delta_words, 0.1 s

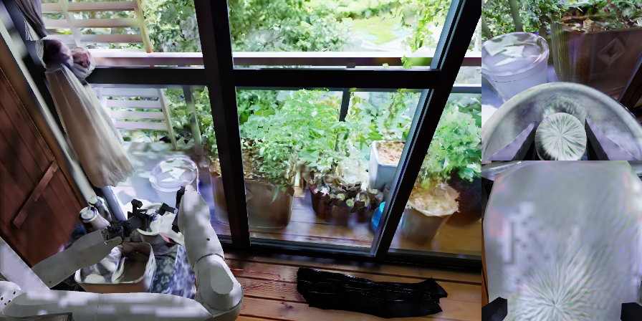R -316 1107 824, -27 96 7, 23 0 97, 63. L -500 1184 976, 42 38 82, 89 0 -46, 40. Camera 1713, -5 67 74, 100 7 0

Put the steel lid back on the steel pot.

R right 0 tipaway 0 close 40 L close 40
